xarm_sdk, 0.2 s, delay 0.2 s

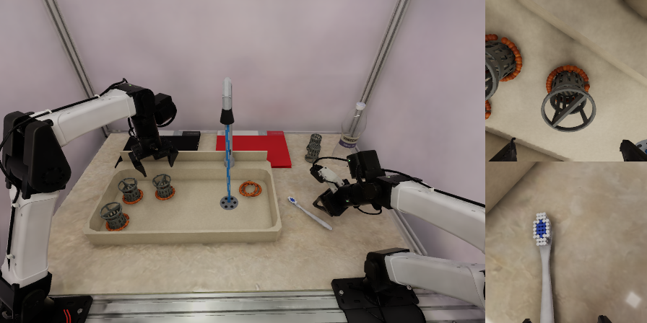R 242 -323 75, 51 34 -79, 59 -81 4, 37. L 354 180 130, 1 0 -100, 51 -86 0, 77. Camera -199 -35 638, 75 -7 -66, -7 -100 2
right.set_servo_cartesian([242.3, -323.0, 75.1, 177.5, -37.8, 37.9])
right.set_gripper_position(347)
left.set_servo_cartesian([354.0, 180.0, 130.4, 179.8, -0.2, 30.5])
left.set_gripper_position(717)

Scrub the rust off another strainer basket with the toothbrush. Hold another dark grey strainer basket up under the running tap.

right.set_servo_cartesian([229.9, -315.9, 66.2, 180.2, -37.1, 38.7])
right.set_gripper_position(337)
left.set_servo_cartesian([353.7, 177.6, 130.7, 179.5, -0.2, 30.3])
left.set_gripper_position(723)
